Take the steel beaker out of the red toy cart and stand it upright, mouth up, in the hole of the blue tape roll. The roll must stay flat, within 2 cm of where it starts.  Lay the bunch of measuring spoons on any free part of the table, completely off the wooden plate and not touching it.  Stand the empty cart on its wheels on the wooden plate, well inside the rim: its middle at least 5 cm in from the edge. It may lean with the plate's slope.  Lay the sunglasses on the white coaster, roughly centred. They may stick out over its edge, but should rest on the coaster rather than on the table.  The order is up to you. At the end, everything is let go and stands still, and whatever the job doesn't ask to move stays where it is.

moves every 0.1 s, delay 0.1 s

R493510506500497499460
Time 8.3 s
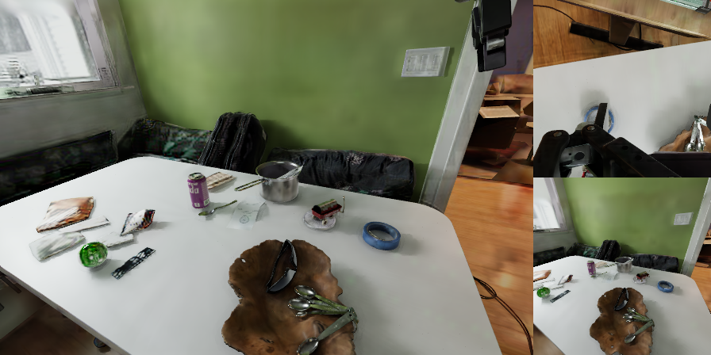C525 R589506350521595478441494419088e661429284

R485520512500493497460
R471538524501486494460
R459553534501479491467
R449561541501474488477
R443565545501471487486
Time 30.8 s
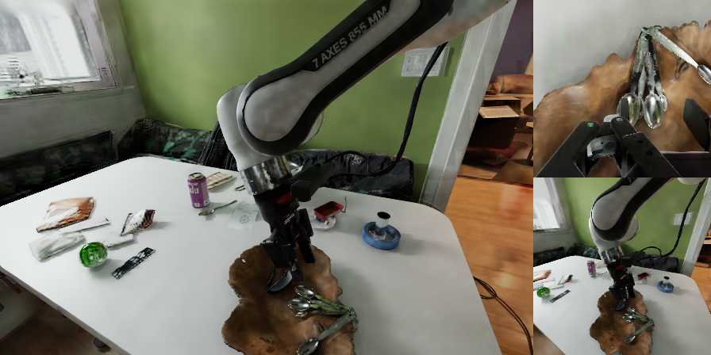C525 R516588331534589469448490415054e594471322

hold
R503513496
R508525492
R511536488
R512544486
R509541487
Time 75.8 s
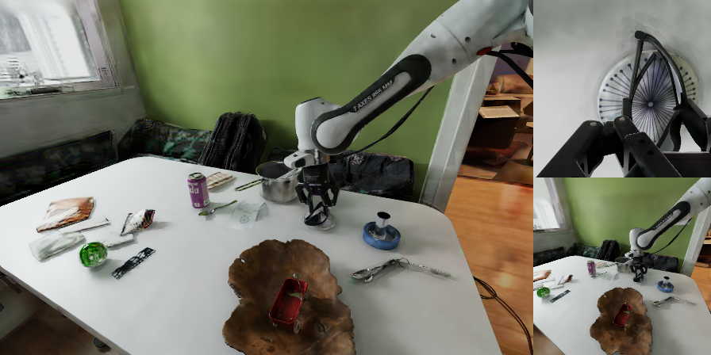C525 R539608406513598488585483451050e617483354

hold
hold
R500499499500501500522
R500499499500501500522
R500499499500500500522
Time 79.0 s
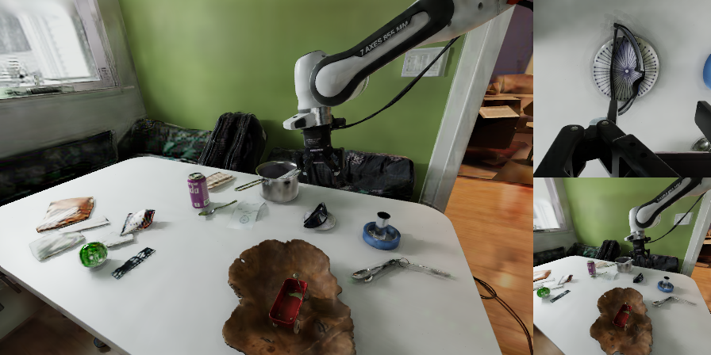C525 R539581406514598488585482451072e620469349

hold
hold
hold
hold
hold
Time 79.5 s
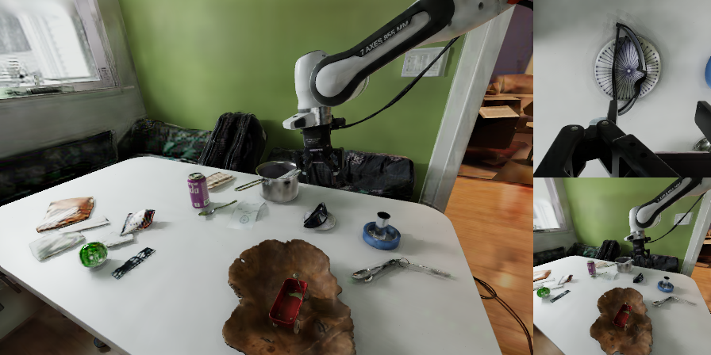C525 R539580406513598488585483451072e621469349

hold
hold
hold
hold
hold
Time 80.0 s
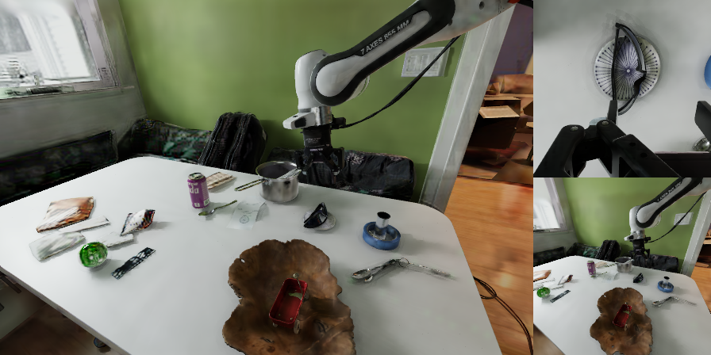C525 R539580406513598488585483451072e621469349

hold
hold
hold
hold
hold
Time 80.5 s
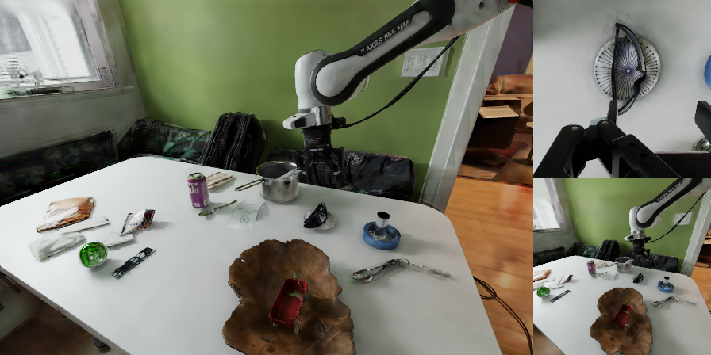C525 R539580406513598488585483451072e621469349

done
